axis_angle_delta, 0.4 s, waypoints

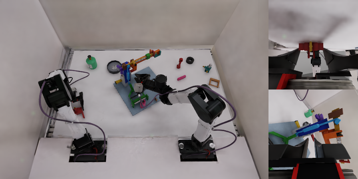R 379 35 154, 46 88 -11, 48 -14 87, 20. L 217 419 27, -43 -17 -89, 35 -94 0, 93. Camera -169 41 950, 50 1 -87, -1 -100 -1

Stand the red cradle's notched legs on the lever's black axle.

right position: 0.0 0.0 0.0; gripper: 2.0
left position: 0.4 0.2 -0.6; rotation: 0.37 -0.93 0.00 2.5; gripper: 9.4
